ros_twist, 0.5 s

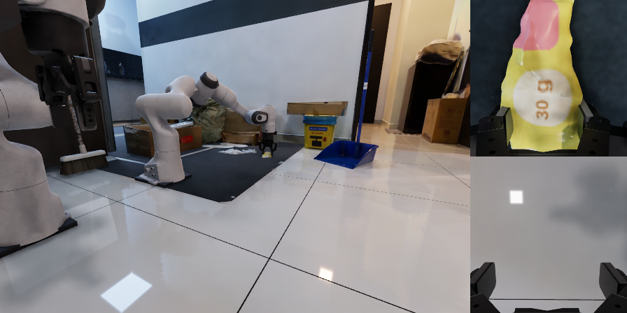R 330 -242 315, 0 0 -100, -100 0 0, 85. L 232 928 18, 1 0 -100, 99 12 1, 46. Camera 740 -413 347, -48 84 -24, 87 50 0

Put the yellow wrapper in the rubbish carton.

right_twist: {linear: {x: 0.000, y: 0.000, z: 0.000}, angular: {x: 0.00, y: 0.00, z: 0.00}}
right_gripper: {position: 0.085}
left_twist: {linear: {x: -0.001, y: 0.000, z: 0.012}, angular: {x: 0.00, y: 0.00, z: 0.00}}
left_gripper: {position: 0.000}
